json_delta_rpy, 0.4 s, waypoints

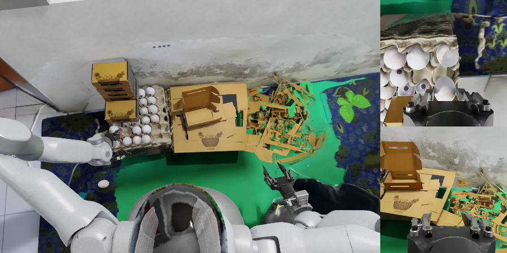R 296 -329 382, 77 23 -60, 29 -96 0, 60. L 429 373 258, 55 10 -83, -18 98 0, 42. Camera 72 -9 1478, 32 2 -95, 8 -100 1

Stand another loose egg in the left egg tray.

{"right": {"position": {"x": 0.0, "y": -0.2, "z": 0.0}, "grip": 0.63}, "left": {"position": {"x": -1.9, "y": -1.2, "z": -25.2}, "rotation": {"roll": 0.1, "pitch": -0.2, "yaw": -0.3}, "grip": 0.37}}
